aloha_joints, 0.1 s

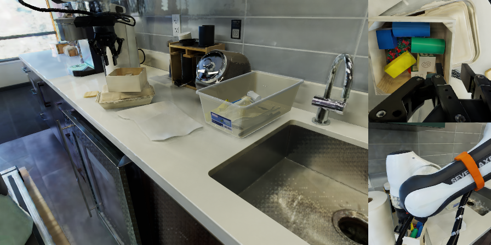R joints 27 26 16 -101 -9 128 4, 506 435 175, 2 2 -100, -66 75 0, 30. Camera 77 -441 370, 60 65 -46, 72 -70 -5
[0.467, 0.454, 0.272, -1.759, -0.159, 2.233, 0.066, 0.34]

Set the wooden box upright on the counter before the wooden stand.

[0.474, 0.470, 0.270, -1.784, -0.171, 2.260, 0.075, 0.34]
